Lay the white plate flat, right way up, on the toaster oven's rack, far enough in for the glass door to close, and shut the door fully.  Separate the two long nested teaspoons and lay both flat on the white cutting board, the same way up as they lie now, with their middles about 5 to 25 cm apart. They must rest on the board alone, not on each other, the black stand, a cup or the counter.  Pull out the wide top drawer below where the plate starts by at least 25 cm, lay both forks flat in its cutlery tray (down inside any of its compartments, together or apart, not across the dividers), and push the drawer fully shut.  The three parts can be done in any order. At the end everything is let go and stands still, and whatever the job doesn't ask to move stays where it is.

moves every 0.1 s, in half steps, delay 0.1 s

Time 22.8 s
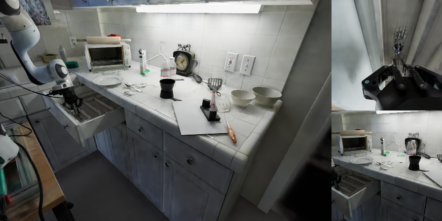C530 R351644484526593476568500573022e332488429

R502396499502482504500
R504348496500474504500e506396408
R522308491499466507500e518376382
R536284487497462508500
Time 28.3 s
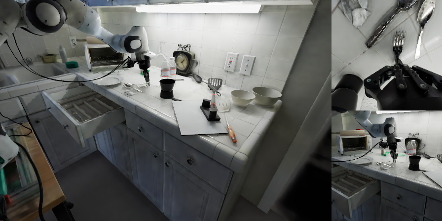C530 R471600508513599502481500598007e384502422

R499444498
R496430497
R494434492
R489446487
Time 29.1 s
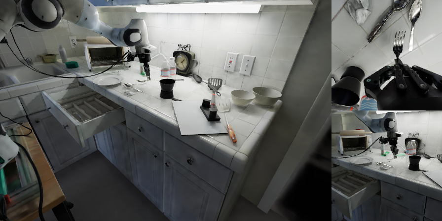C530 R473591510515599505481498598007e383499421

R491490487495500503493
R491488487
R492488488
R496488491
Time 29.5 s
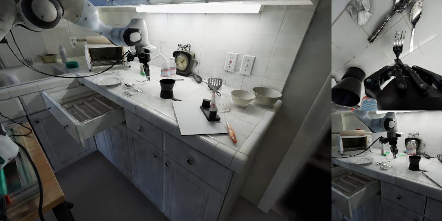C530 R472591509514599504481499598007e383498421

R497492495
R498498496
R498502496
R499504498
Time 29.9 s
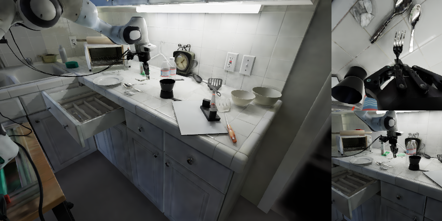C530 R471589508513599503481500598007e383497420

R499504498
R497504499
R497504499
hold
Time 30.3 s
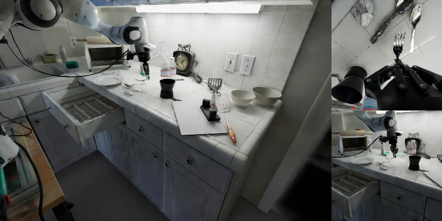C530 R471589508513599502481500598007e383497420

hold
hold
hold
hold
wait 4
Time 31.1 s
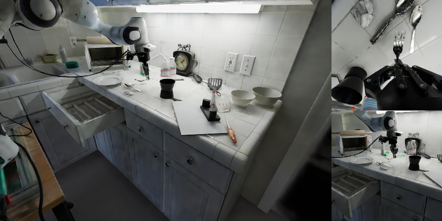C530 R471589508513599502481500598007e383497420

hold
hold
R484500503500498500493
R467498505
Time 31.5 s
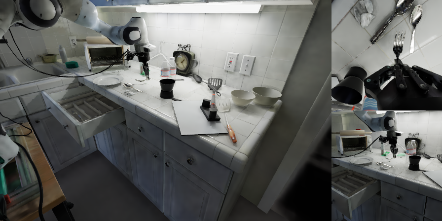C530 R471590508514599503481500598007e382497420

R422494514500490500493
R385490519500486500493
R343486521500482500493
R317484521499482503493
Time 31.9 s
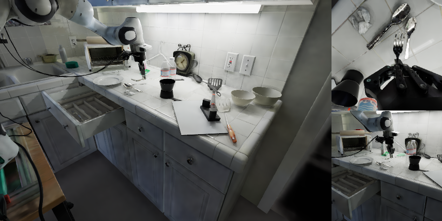C530 R462589511514599503475500597007e378492420

R303482517499482503493
R301480513501482502493
R307480511500482500493
R310482509500482500493
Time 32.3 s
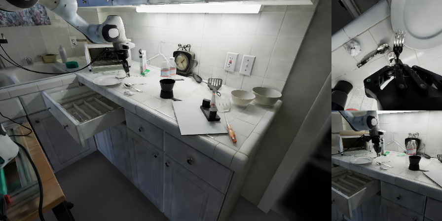C530 R433588517513599505464500593007e366482418

R314482511500482500493
R316482515502482499493
R320482520502482499493
R323482520502482499493
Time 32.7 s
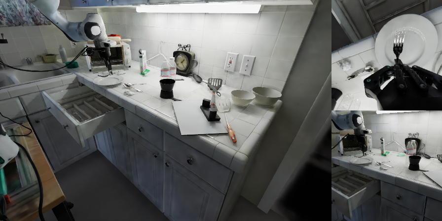C530 R403586520512599506454501589007e356474414

R325482524502482499493
R325482526502484499493
R326486528502482499493
R326490528502482499493
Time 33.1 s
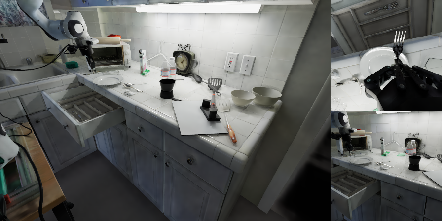C530 R375584523512599507444501583007e348470411

R328506522500482500493
R331520519500482500493
R339548508500482500493
R348574504502484499493
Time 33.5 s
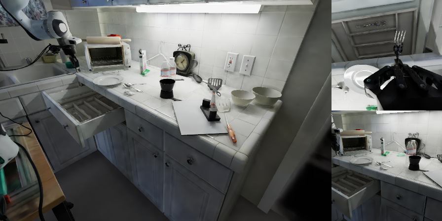C530 R343585525510599508433501574007e340470412

R367610501502484499493
R385638501501486502493
R427666511501492502493
R466684521
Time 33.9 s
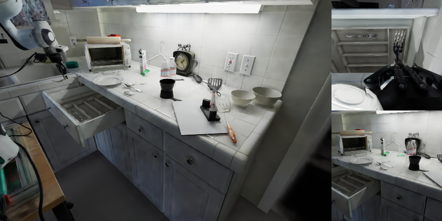C530 R324599522510599510426501567007e335473415

R510680547
R540670567
R548648579
R544630581
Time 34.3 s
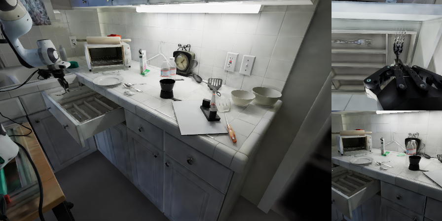C530 R323624522509599509425501566007e334485426

R529610568
R517594556
R509574545
R506558539
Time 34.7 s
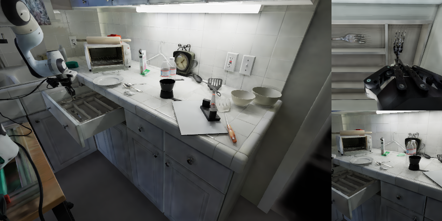C530 R327639527509599509426501567007e335496434

R508538534
R510524533
R511514530
R510510529
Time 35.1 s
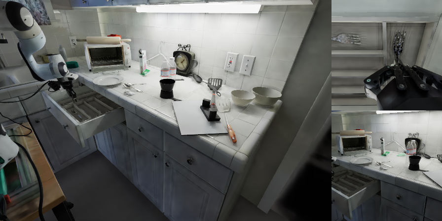C530 R327644528509599509426500567007e334501437

R509510527
R510512524
R509512522
R508510516
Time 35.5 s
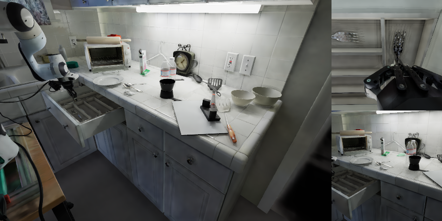C530 R327644530509599510426500567007e335502437

R504506509
hold
hold
R498494496
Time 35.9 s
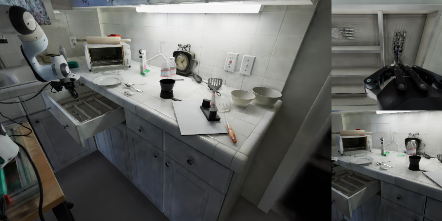C530 R328646532509599511426500567007e335504438

R497494495
R497496495
R497496495
R497496495
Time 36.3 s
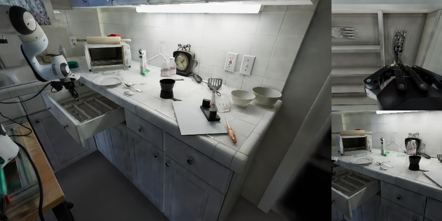C530 R328645532509599510426500567007e335504438

R497496495
R497496495
R498496496
R500496496
R500496496
R500496496
R500498496
R500498496
R500500496
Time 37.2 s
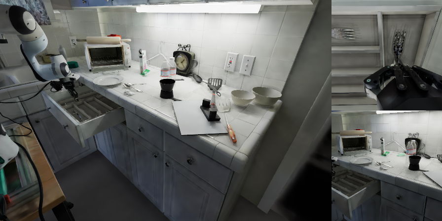C530 R328645532509599510426500568007e335504438

hold
hold
hold
hold
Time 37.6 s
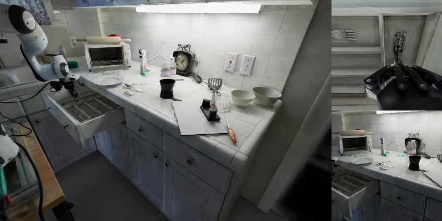C530 R328645531509599510426500568007e335504438

hold
R501500502500500500515
R501500502500500500515
R501500502500500500515
R501500502500500500505
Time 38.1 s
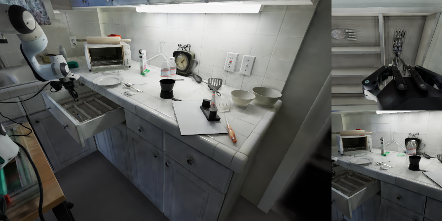C530 R328645531509599510426500568022e335503438

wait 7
R501478502502500499500
R501456502503500496500
R501408502504500496500
R500370496505500493500
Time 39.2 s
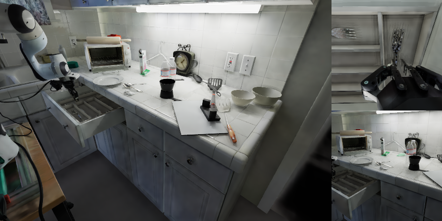C530 R328642532510599511426500568022e335501437

R495336480508500489500
R488316466510500488500
R463344420509500487510
R442378377509502487510
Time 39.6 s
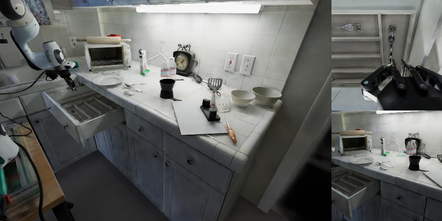C530 R326621534513598516426499567024e333489429

R421430340510502488516
R409468324509502491509
R405490321512500492516
R405498326513500494510
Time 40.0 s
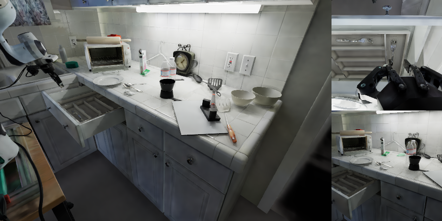C530 R315609515521596520426502568043e327474415

R412522340514500493515
R417546354515500495508
R443582399513500496505
R466612441512500496500
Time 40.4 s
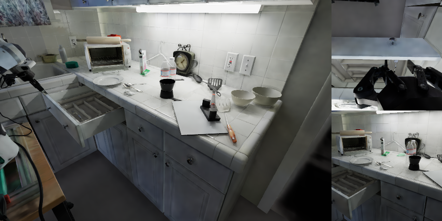C530 R301613491527593526426502567060e320468405

R490620485508500498500
R501622511508500498500
R503608530e424584558
R502594539
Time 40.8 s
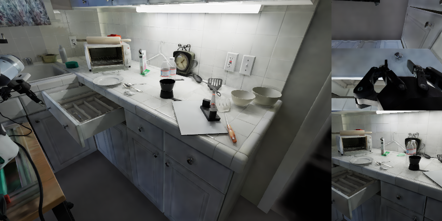C530 R300628483529591529427502568060e311474409

R495572540
R494554537
R491536531
R488522526
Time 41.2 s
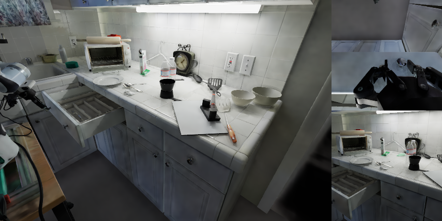C530 R302638486530591530427502569060e305482414

R486512520
R486508518
R487508515
R490508512
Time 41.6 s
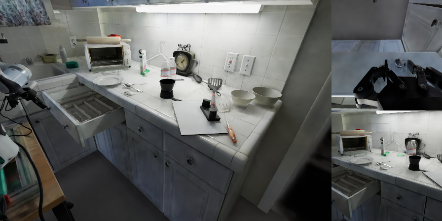C530 R301639488529590531427501568060e304483415

R493508508
R496506504
R499504503
hold
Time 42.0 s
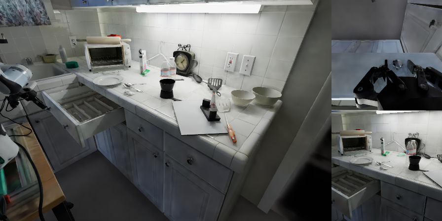C530 R300640489529590532426500567060e303485415

hold
hold
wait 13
R501496497498500501460
R501496497498500501460
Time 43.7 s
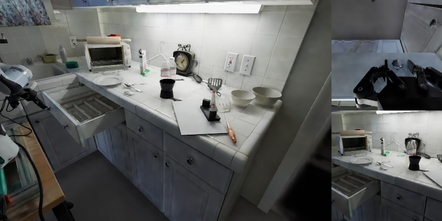C530 R301640489529590532426500567057e303485416

R501498497498500501460
R501498497498500501460
R500500496498500501465
R499500498498500501468
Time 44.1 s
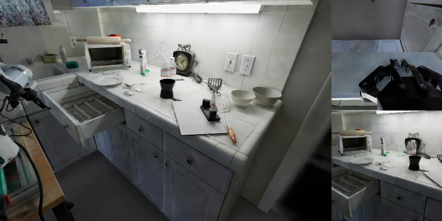C530 R301640489529590532426500567032e303485416

R516500514498500501468
R531500531498500501468
R566500570
R600498609
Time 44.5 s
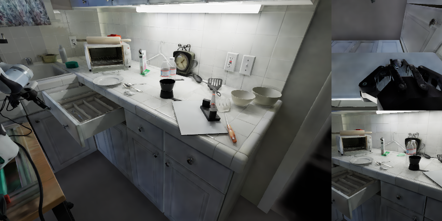C530 R301640490528591531426500567032e305485417

R634498646
R656498671
R665498682504500494490
R665498682504500494490
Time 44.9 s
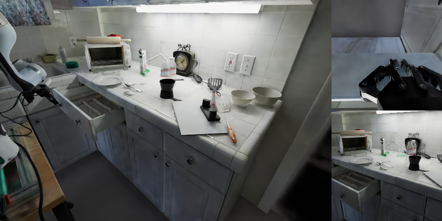C530 R318640508526592530426499567032e317489425

R651498666504500494490
R639498650503500492490
R616498626502500490490
R599498605500502491490
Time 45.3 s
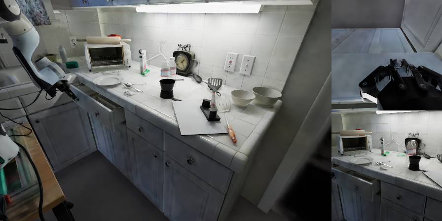C530 R334640526525592531426497567032e328495433

R575500579500502491490
R557500561498502492490
R543500546498502492490
R535500534498502492490
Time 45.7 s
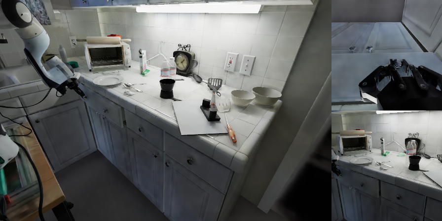C530 R343640536525591532426497567032e335500436

R530500530498502492490
R528500529498502492490
R528500529498502492490
R529500528498502492490
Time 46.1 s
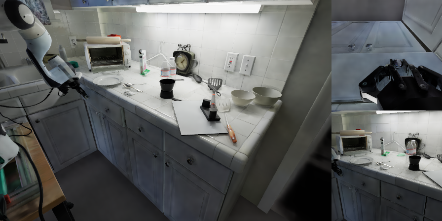C530 R345640538526591532426497567032e337501437

R527500527498502492490
R523500524498500492490
R521500521498500492490
R520500519499500494490
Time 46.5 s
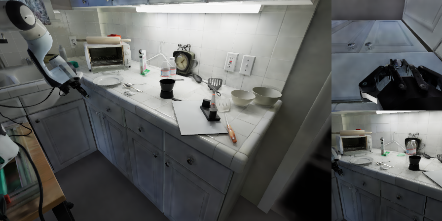C530 R346640539526591532426497567032e337502437

R518500518499500494490
R518500518499500494490
R518500518499500494490
R515500513499500494490
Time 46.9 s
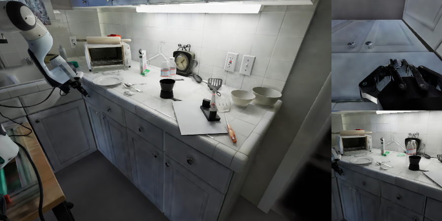C530 R347640540526591532426498567032e337502437

R512500510
R507500505
R504500503
hold
